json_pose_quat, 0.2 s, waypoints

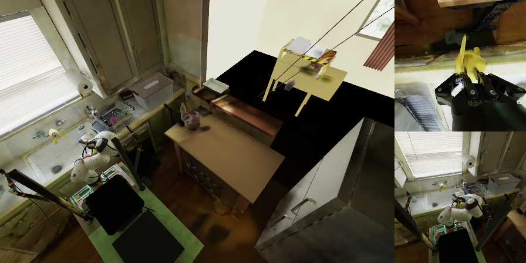R 315 -205 31, -1 -2 -100, 8 100 -2, 22. Camera -1226 -92 1649, 43 -48 -77, -74 -67 0
{"arm": {"position": [0.315, -0.205, 0.031], "rotation": [0.005, -0.041, -0.999, 0.010], "gripper": 0.022}}

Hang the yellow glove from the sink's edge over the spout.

{"arm": {"position": [0.313, -0.204, 0.033], "rotation": [0.004, -0.038, -0.999, 0.006], "gripper": 0.000}}
